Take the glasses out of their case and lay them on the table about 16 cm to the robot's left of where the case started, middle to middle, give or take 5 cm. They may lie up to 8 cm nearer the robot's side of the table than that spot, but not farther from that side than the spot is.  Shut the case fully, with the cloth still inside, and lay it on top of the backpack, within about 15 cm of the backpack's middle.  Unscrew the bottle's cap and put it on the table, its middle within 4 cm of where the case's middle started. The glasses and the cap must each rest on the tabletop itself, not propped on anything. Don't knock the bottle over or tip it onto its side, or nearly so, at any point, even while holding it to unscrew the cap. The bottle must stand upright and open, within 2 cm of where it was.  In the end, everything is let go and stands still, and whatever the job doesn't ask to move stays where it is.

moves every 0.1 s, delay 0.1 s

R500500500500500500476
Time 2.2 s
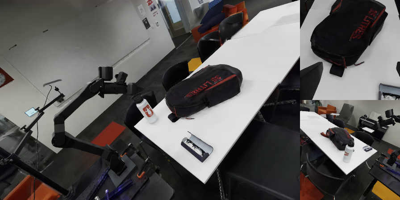C527 R444571429561561550565496424086

R500500500500500500476
R500500500500500500489
R500500500500500500510
hold
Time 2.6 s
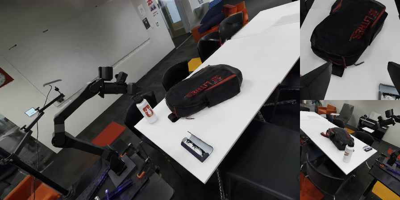C527 R444571429561561550565496424064

hold
hold
hold
R503502499499500501500
R510508498497501502500
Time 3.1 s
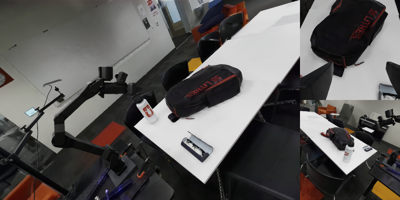C527 R444571429561562550565496424062

R519517496493502504500
R528527492490503507500
R535536487488503509500
R541544481487503511500
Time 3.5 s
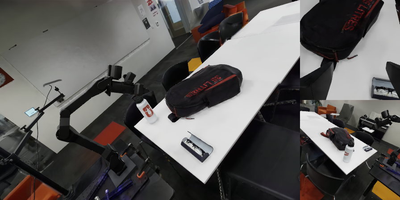C527 R453579426558571540563492423062

R543552475486503514500
R542558469486503517500
R539563463487503518500
R535566457490502519500
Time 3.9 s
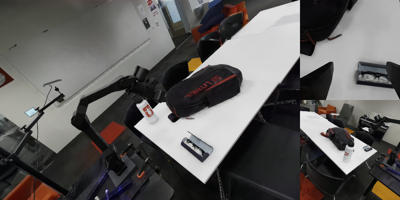C527 R467598417545586525562490422062

R529568453492502520500
R521566452494502520500
R514563453496502519500
R508558455498502517500
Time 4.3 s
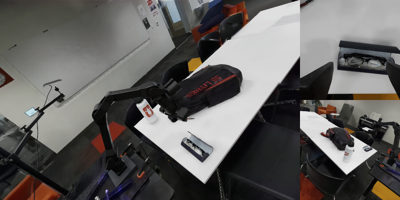C527 R479625399520597512561497421062

R502552461500502515500
R498543468500502513500
R497531477501501509500
R498518487501501505500
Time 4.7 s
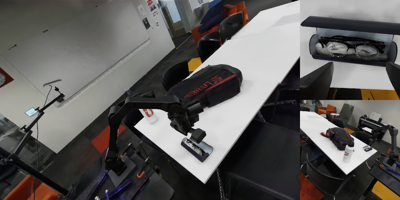C527 R479648382497599510558510419062

R500506495
hold
hold
hold
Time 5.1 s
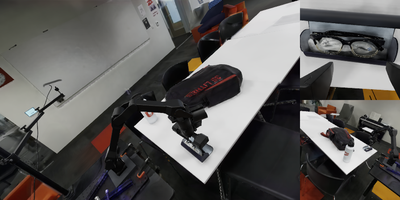C527 R479651379494599511557512419062

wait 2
R501513497
R503538491
R501545491500501500500
R500527495
R501506499
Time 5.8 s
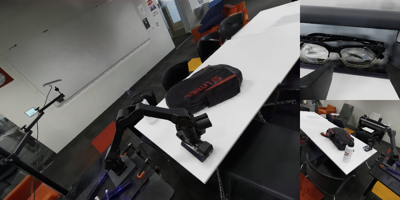C527 R480663377495599511557512418062

hold
hold
hold
hold
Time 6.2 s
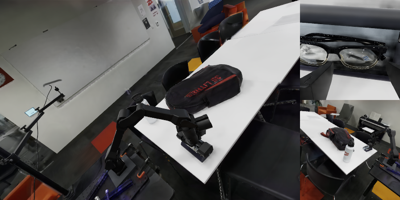C527 R479663377494599511556512418062

R499502499
R499504499
R500505499
R500505500
R499506501
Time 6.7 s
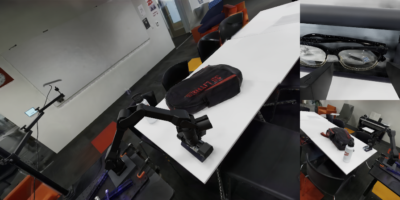C527 R479664377495599511556512418062

R500504500
R499504500
R499505500
R499506500
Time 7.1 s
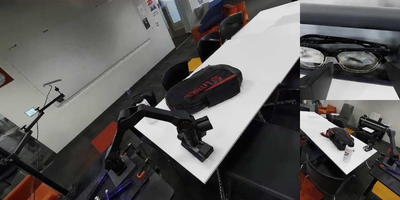C527 R479666377495599511557512418062

R500505500
R500503500
hold
hold
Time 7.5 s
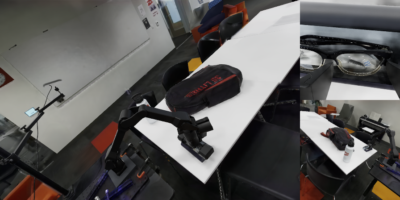C527 R479667377495599511557512418062

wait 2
R499500500500500501495
R500500500500500500495
R500500500500500500492
R499500500500500500492
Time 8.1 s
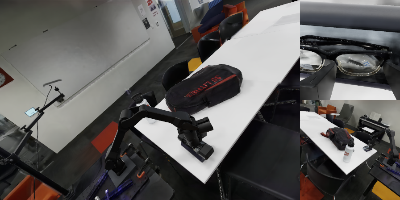C527 R479668377494599511556512418055

R501499500500500500495
R500500500500500500492
R499500500500500500495
R499501500500500500495
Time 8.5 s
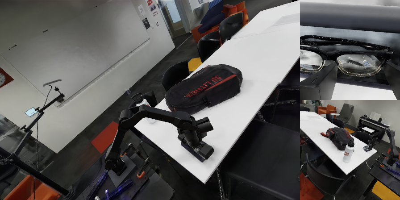C527 R479668377494599511556512418052

R501499501500500500506
R503499502
R503497501
R502497501
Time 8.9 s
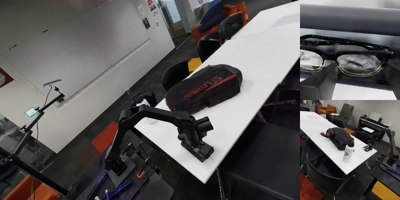C527 R479667377494599511556512418052

R502495501
R502494501
R501491500
R500489500
